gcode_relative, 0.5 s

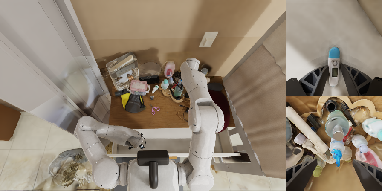R 585 -251 167, 31 -13 -94, 38 93 0, 66. L 196 110 -183, 4 3 -100, -75 66 -1, 32. Camera 48 26 1031, 43 2 -90, 0 -100 -2

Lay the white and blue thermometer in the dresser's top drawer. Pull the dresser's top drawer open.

T1 G91 G1 X3.4 Y-0.5 Z0.0 A-0.4 B0.0 C0.0 S66.1
